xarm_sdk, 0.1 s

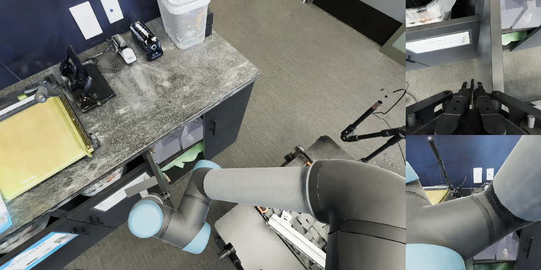R 508 452 363, 34 -5 -94, -13 -99 0, 1. Camera 298 384 1147, 37 -25 -89, -56 -83 0
arm.set_servo_cartesian([507.8, 451.5, 362.6, 179.7, -20.3, -7.6])
arm.set_gripper_position(12)

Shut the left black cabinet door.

arm.set_servo_cartesian([507.1, 449.7, 346.0, 179.5, -20.2, -7.6])
arm.set_gripper_position(0)
